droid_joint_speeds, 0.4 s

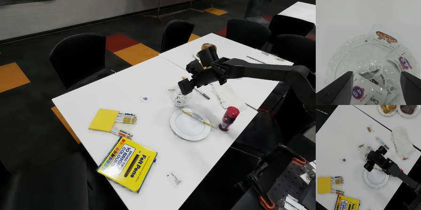R joints 3 141 118 -24 0 0, 637 32 123, 68 3 -74, 5 -100 0, 40. Camera 248 531 592, 54 -46 -71, -60 -80 7

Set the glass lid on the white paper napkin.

[0.00, 0.23, 0.30, -0.08, 0.00, -0.01, 0.66]
